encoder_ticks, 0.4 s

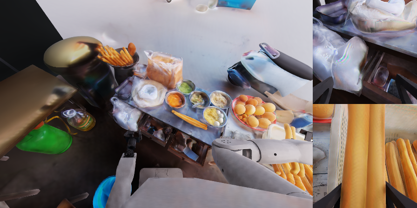R joints -34 -1 -88 93 100 -25 70, 285 -776 304, 25 -38 -89, -50 -84 21, 53. L joints -23 3 0 -82 3 -10 0, 447 243 116, 94 0 -34, 0 -100 0, 89. Torso joints -61. Base. Camera 161 60 994, 53 0 -85, 0 -100 0
1657,2042,1042,3102,3190,1768,2842,53,1791,2082,2049,1110,2085,1931,2053,89,-61,0,0,2048

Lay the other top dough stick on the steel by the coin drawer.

1657,2043,1041,3103,3190,1775,2844,51,1791,2082,2049,1110,2085,1931,2053,89,-61,0,0,2048
